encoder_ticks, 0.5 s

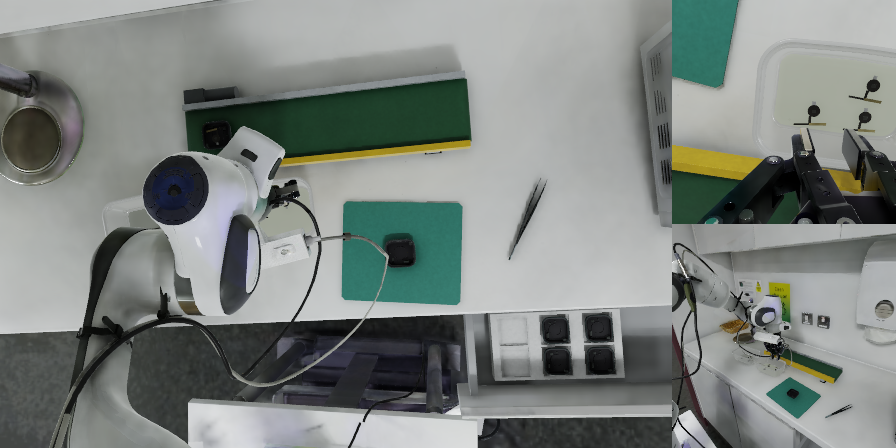R joints 21 9 -18 -116 5 125 -14, 576 37 83, 0 0 -100, -25 97 0, 30. Camera 549 -210 917, -1 17 -99, 0 -99 -17
2283,2146,1845,723,2100,3471,1884,30

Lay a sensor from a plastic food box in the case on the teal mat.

2283,2165,1846,702,2109,3508,1884,30
